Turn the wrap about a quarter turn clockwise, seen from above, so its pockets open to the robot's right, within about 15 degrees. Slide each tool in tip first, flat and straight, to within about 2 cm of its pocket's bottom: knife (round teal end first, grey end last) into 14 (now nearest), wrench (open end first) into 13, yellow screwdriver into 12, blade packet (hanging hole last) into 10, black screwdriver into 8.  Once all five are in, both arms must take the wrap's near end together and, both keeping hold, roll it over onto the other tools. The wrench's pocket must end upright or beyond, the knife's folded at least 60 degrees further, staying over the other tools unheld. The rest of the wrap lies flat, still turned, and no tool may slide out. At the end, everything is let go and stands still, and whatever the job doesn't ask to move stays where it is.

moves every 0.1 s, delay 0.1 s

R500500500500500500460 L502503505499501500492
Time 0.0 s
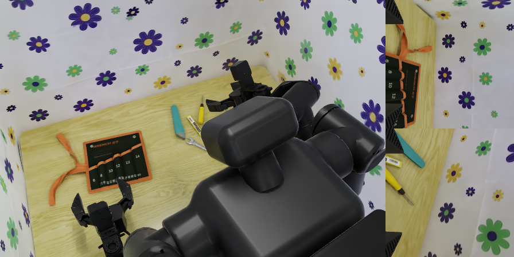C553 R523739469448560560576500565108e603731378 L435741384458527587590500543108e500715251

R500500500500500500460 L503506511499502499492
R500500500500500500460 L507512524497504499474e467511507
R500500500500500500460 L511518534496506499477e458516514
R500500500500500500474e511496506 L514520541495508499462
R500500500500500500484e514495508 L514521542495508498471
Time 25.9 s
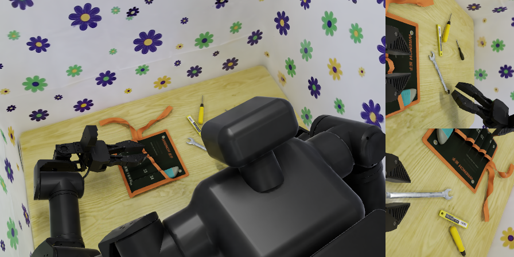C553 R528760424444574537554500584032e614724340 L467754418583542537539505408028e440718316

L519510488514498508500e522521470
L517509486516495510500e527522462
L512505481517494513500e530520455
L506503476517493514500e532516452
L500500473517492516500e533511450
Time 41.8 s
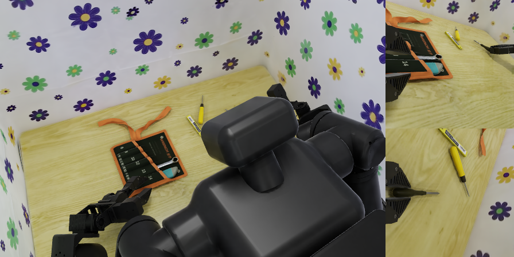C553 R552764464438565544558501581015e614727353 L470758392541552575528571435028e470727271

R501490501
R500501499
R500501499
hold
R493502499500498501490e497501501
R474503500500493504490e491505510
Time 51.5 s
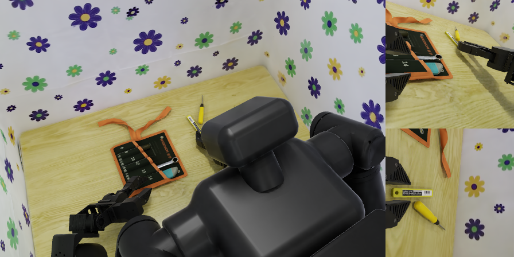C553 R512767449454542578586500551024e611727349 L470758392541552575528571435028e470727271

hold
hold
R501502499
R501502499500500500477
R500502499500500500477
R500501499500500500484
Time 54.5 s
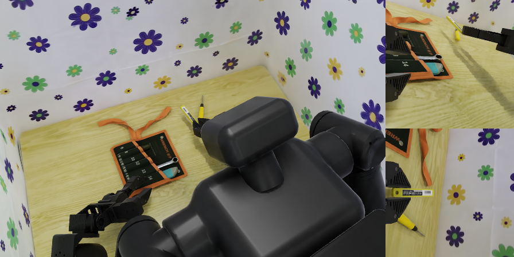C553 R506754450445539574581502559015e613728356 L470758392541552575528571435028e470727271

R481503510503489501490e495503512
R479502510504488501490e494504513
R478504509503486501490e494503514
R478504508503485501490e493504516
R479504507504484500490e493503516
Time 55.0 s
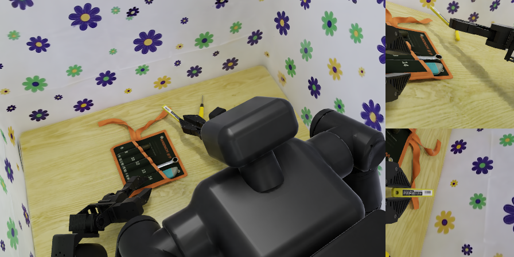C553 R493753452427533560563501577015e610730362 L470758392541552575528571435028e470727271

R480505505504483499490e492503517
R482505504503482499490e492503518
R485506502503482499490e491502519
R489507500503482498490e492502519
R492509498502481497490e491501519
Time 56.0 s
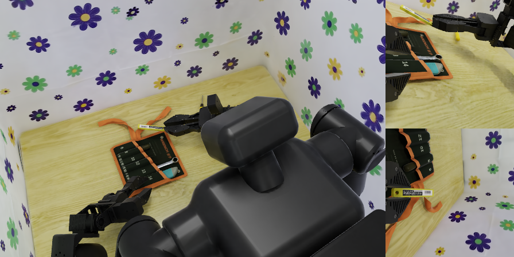C553 R481757445406534503501494600015e602731378 L470758392541552575528571435028e470727271

R512510495500485495490e493498516
R514510495499486495490e493498515
R515509495498487495490e494498514
R516508496498488495490e494498513
R516507497499489496490e495498511
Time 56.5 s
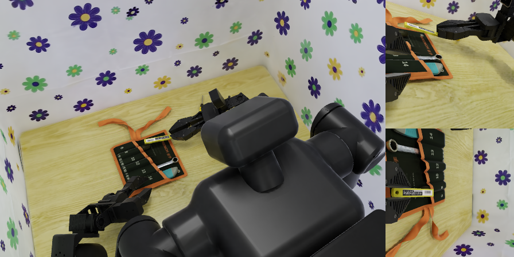C553 R487760440412541476473497596015e599730385 L470758392541552575528571435028e470727271

R514507498499491497490e496498509
R512507498499494497490e497498507
R510506499499496497490e499499505
R507504500499498498490e499499504
R504504502e499499502
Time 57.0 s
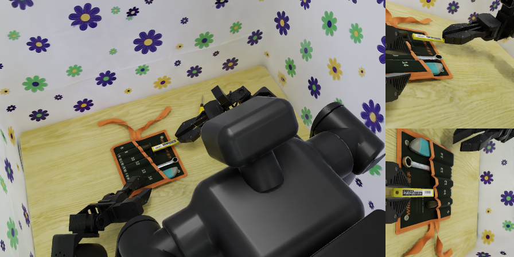C553 R492762438418544464460499592015e597729388 L470758392541552575528571435028e470727271

R503504502
R502504502
R502503501
R502504501
R502503500
R501502500
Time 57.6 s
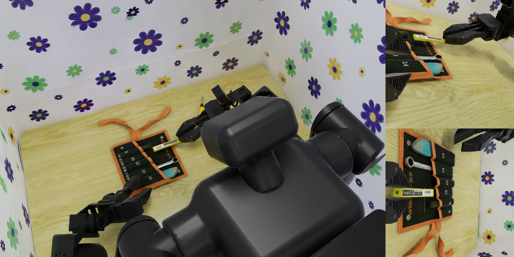C553 R493762438418544464460500592015e597729388 L470758392541552575528571435028e470727271

hold
hold
R498506499
R496510498
R490511495
R486508494e501498506
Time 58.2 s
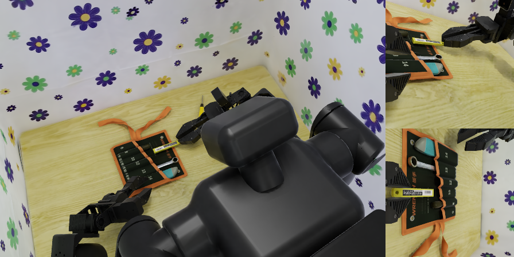C553 R491766438418545465460500592015e596729389 L470758392541552575528571435028e470727271

R483504493e502497508
R484501492
R478500490
R474500488
R471499487e492499506
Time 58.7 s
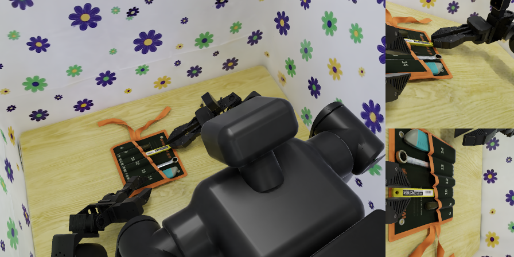C553 R482767434418545465460500592015e594729390 L470758392541552575528571435028e470727271

R470499487e493498508
R471501487500499501490
R471501486
R478501489
R485500492e499497509
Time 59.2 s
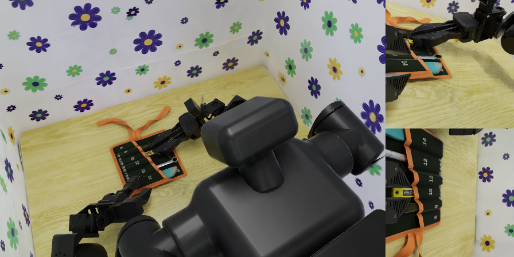C553 R470767428417543464460499592015e589729391 L470758392541552575528571435028e470727271

R493501497e504496510
R499502498
R500502499
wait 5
R500501499499500500514
R500501499499500500509
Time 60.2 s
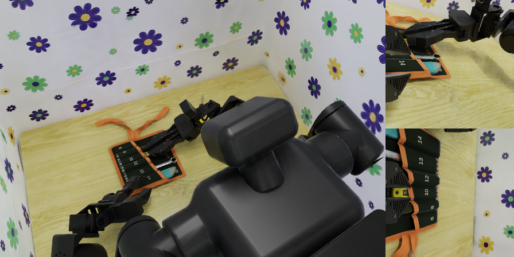C553 R467767427417543464460499592015e588728394 L470758392541552575528571435028e470727271

R500501499500500500507
R500501498
R500501498
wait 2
R504501500
R507501502
R510501503
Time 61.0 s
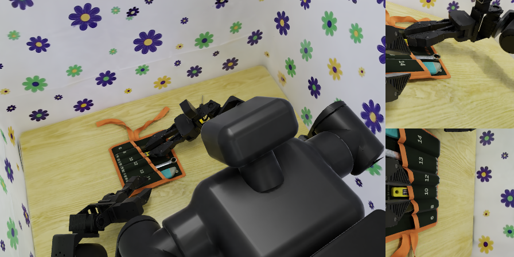C553 R467767427417543464460499592022e589728394 L470758392541552575528571435028e470727271

R511501504
R508500503500500500487e510497506
R504499502500500500487e508497506
R501498501501500500490
hold
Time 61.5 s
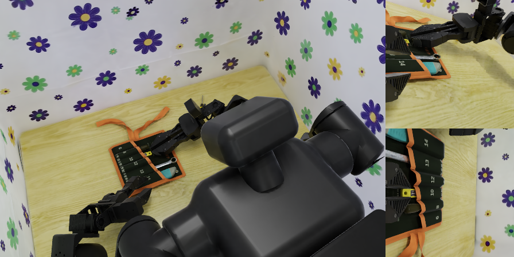C553 R471767429417543464460500592010e592727395 L470758392541552575528571435028e470727271

hold
hold
hold
hold
hold
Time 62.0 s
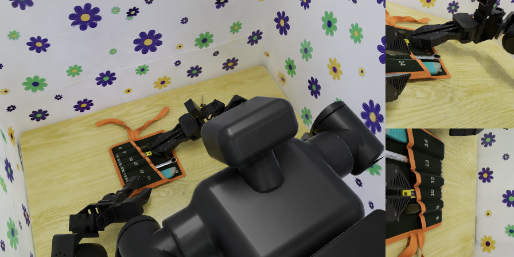C553 R471767428417543464460500592009e592727395 L470758392541552575528571435028e470727271

R496499500
R494499499
R492499498
R492499499
R495500500e500497506
R498500501e502497506
R500501503
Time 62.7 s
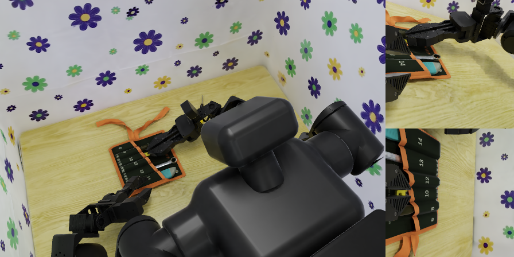C553 R468767427417543464460499592009e591727396 L470758392541552575528571435028e470727271

R500501502
R500501502
R500501502
R500501502
hold
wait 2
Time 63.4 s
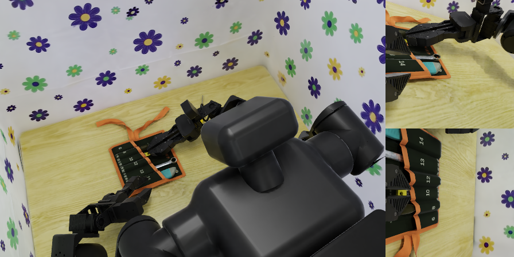C553 R468767427417543464460500592009e592727396 L470758392541552575528571435028e470727271

R501496501
R502491501
R504482502500502500500
R505475503500504500500
R506479506499511500500
R507485509499517499500
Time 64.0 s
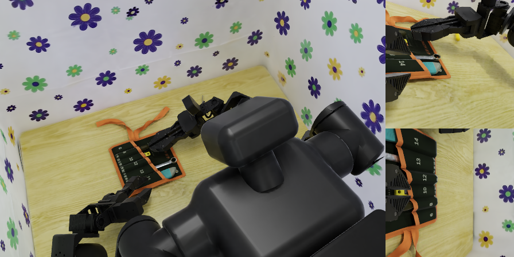C553 R470762429416544469466501594009e594727395 L470758392541552575528571435028e470727271

R508491506498520498506e517506477
R507491507498521498506e513506475
R508492506498520498508
R507492506498521499506
R506492507498521499507
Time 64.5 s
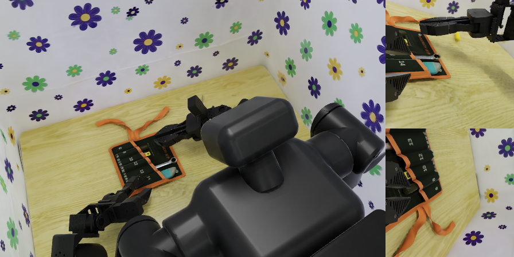C553 R474760436413548500503505600015e600730383 L470758392541552575528571435028e470727271

R506492506498520498505e494505476
R506491507498519498506e493503481
R505491505498518499500
R503492504498518499506
R504492506499518499500e485502482
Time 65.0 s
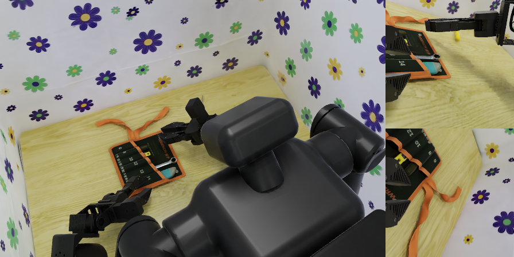C553 R478759441421554530539507592024e595733371 L470758392541552575528571435028e470727271

R503491505499517499505e487501487
R501493502499509500500e495500497 Le499500500
R497493497e502500504 Le499500500
R502494504500506500500
R501494504501506500500e496500500 Le500500500
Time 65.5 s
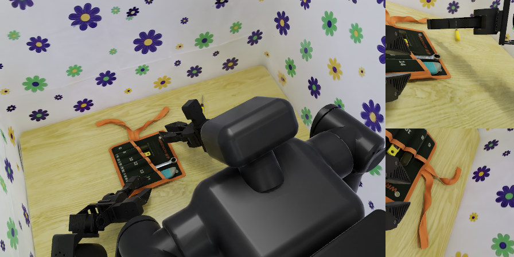C553 R480758443430556544558508581029e591733367 L469758392541552575528571435028e470727271

R500492502500507501500
R501494503500505500500e499500503 Le500500500
R499494500e503500508 Le500500500
R501494504501504500500
R501495504501504500500e499500502 Le500500500
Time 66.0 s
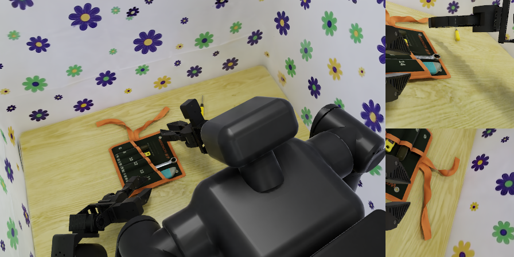C553 R481758444435557550565508575029e590733367 L470758392541552575528571435028e470727271

R502496503499507500500
R503497504500505500500e499500504 Le500500500
R503497503499506500500e498500502
R504499504500504499500e501500506 Le500500500
R504498504499507500500
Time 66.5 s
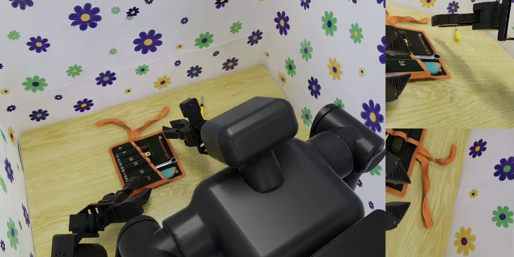C553 R483757446441558556573508568029e589733367 L470758392541552575528571435028e470727271

R504499504500506500500e500500503 Le500500500
R505499504499507500500e498500502
R505500504500505499500e501500506 Le500500501
R508498506499508499500
R507499505500506499500e500500504 Le500500500
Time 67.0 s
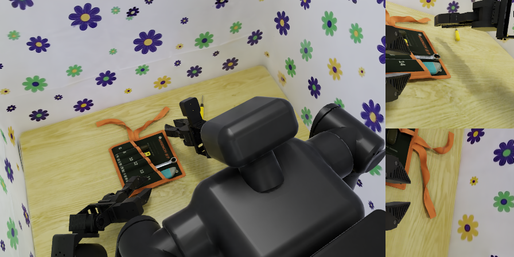C553 R486757449449560562580507559029e588733368 L470758392541552575528571435028e470727271

R509499506499508500500
R507500505500506499500e501500505 Le500500500
R510500507499509499500
R508500506500507499500e501500506 Le500500500
R511499508499510500500
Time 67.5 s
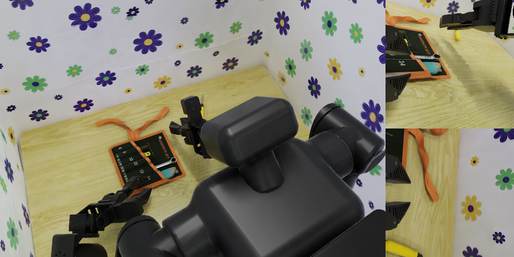C553 R491757451460562567588506547029e587733369 L470758392541552575528571435028e470727271

R508499506500506499500e501500506 Le500500500
R512499508499510499500
R510499507500508499500e500500507 Le500500500
R512500508499511500500e497500506
R509500507500507499500e501499509 Le500500500
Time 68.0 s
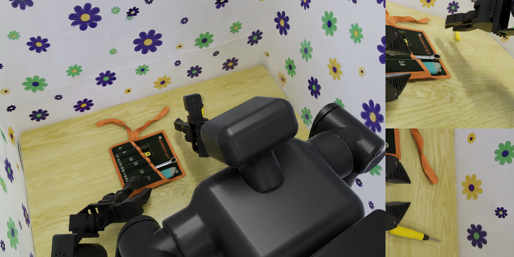C553 R498758456474563573595504530029e585733370 L470758392541552575528571435028e470727271

R513500509499511499500
R511499507499509499500e497499507 Le500500500
R515500509498513499500e494499508
R511499508500509499500e499499511 Le500500500
R512500509499511499500
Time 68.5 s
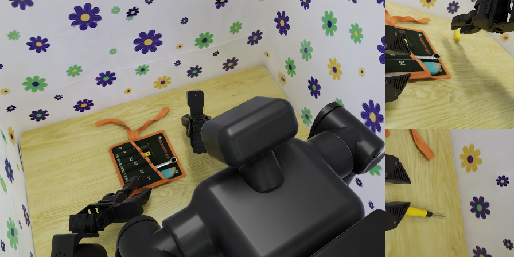C553 R505758459488566575599502514029e583733373 L470758392541552575528571435028e470727271

R521501513499516498500
R518500512499515499500
R512500509499510500500e497498514
R505499505500505500500e503498515
R501497504
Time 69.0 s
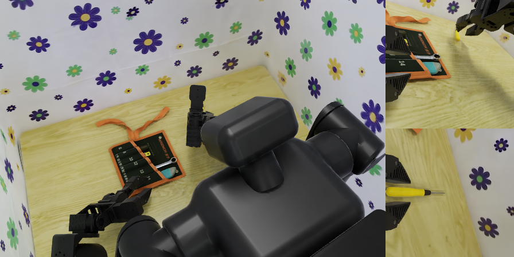C553 R512759463505567574600500493029e579732375 L470758392541552575528571435028e470727271

R498498500
hold
hold
R499513506
R498527511
R501526507
